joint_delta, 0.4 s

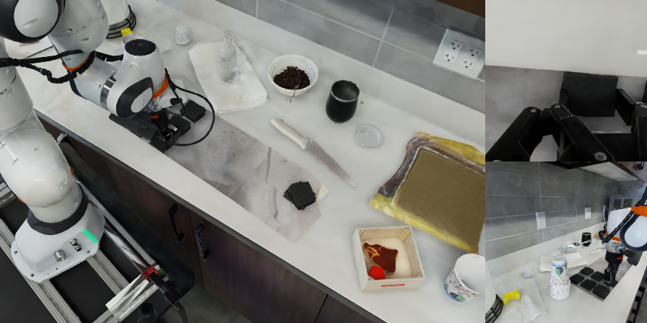R joints -6 2 15 -168 -4 169 -1, 322 61 13, -2 0 -100, -24 97 0, 52. Camera -50 -661 1043, 39 41 -82, 72 -69 0

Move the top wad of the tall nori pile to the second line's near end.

R504501497499482510523460
